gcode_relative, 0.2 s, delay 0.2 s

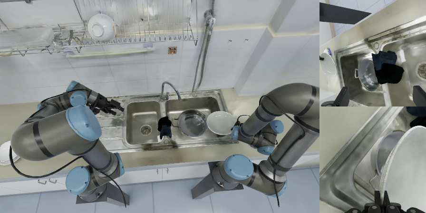R 301 -532 135, 36 40 -84, 61 59 53, 5. L 399 220 309, -18 -68 -71, 17 69 -71, 88. Camera -175 3 1266, 53 -3 -85, -8 -100 -1

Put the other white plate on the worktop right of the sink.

T1 G91 G1 X-5.7 Y-58.9 Z1.4 A0.1 B-1.5 C-9.5 S0.5
